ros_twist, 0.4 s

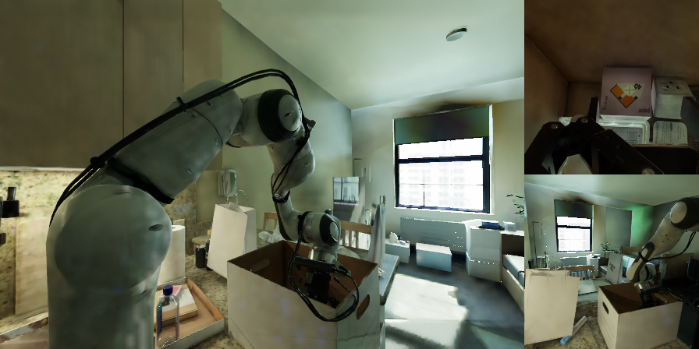R 435 -87 114, -62 -1 -78, 7 99 -7, 78. Camera -105 -336 541, 80 59 1, 59 -80 -1

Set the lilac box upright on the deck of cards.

twist: {linear: {x: -0.006, y: -0.009, z: -0.015}, angular: {x: -0.02, y: 0.02, z: 0.01}}
gripper: {position: 0.078}
